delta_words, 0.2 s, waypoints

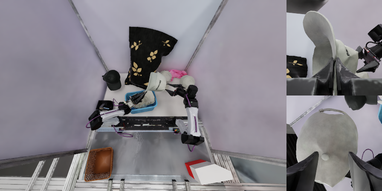R 205 588 411, -65 23 72, -27 82 -50, 51. L -2 523 320, 66 -73 18, 58 35 -73, 3. Camera 955, -2 87 49, 100 3 0

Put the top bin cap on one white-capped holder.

R left 8 up 13 away 2 tipaway 1 ccw 2 close 1 L close 3
